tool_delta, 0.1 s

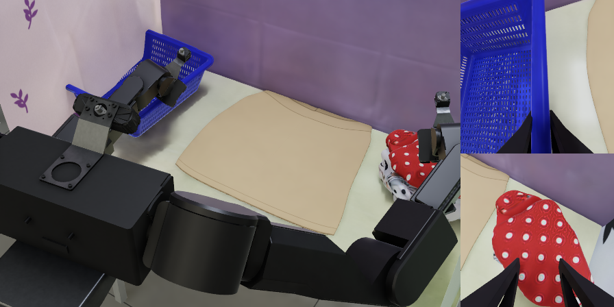R 441 859 976, 13 75 65, 99 -11 -7, 45. L -149 923 1269, 18 75 64, 80 27 -54, 17. Base. Camera 1027, 0 66 75, 100 0 0

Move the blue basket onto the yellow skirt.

R500500500500500500501 L509524496502500498483
